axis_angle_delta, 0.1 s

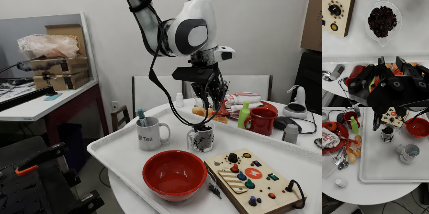R 682 -15 126, 18 -4 -98, 0 100 -4, 31. Camera 155 -369 396, 59 71 -39, 75 -66 -7

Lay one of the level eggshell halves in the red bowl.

position: 4.2 -0.6 -1.6; rotation: -0.62 -0.77 0.17 5.6; gripper: 2.4
